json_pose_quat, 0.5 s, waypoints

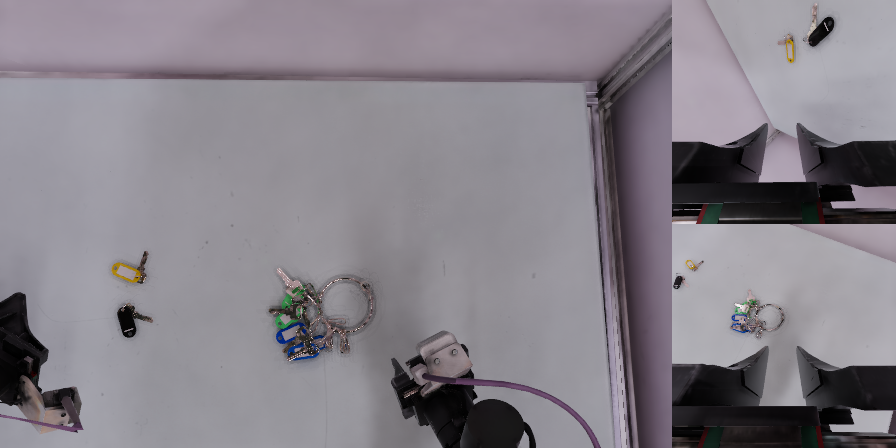R 328 -243 136, 78 40 -49, 46 -89 -1, 44. L 369 272 150, 61 -31 -73, -65 33 -68, 44. Camera 322 -140 1016, 20 0 -98, 2 -100 0
{"right": {"position": [0.328, -0.243, 0.136], "rotation": [0.122, -0.838, -0.201, -0.492], "gripper": 0.044}, "left": {"position": [0.369, 0.272, 0.150], "rotation": [0.194, -0.486, 0.793, -0.313], "gripper": 0.044}}

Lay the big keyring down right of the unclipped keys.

{"right": {"position": [0.325, -0.242, 0.148], "rotation": [0.125, -0.837, -0.213, -0.488], "gripper": 0.045}, "left": {"position": [0.363, 0.268, 0.153], "rotation": [0.175, -0.472, 0.805, -0.313], "gripper": 0.045}}
